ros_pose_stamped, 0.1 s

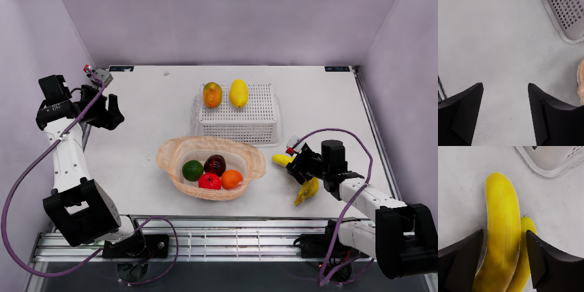R 264 -209 44, 60 55 -58, 77 -59 24, 53. L 340 369 239, 73 -34 -59, -42 -91 1, 59. Camera -204 30 933, 52 2 -85, 0 -100 -2
right_pose: {position: {x: 0.2638, y: -0.2094, z: 0.0444}, orientation: {x: -0.774, y: -0.440, z: -0.445, w: 0.100}}
right_gripper: {position: 0.0530}
left_pose: {position: {x: 0.3405, y: 0.3687, z: 0.2394}, orientation: {x: 0.871, y: -0.189, z: 0.442, w: 0.099}}
left_gripper: {position: 0.0591}

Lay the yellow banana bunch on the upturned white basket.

right_pose: {position: {x: 0.2646, y: -0.2093, z: 0.0461}, orientation: {x: -0.774, y: -0.440, z: -0.445, w: 0.100}}
right_gripper: {position: 0.0526}
left_pose: {position: {x: 0.3403, y: 0.3688, z: 0.2391}, orientation: {x: 0.871, y: -0.189, z: 0.442, w: 0.099}}
left_gripper: {position: 0.0590}
